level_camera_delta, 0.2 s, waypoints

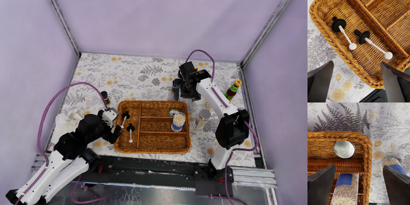R 182 846 497, -1 94 34, 100 2 -2, 76. L -173 829 324, 54 58 61, 75 0 -66, 76. Camera 990, 2 87 49, 100 -2 0

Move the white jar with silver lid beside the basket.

R532454467516499498501 L500500500500500500501
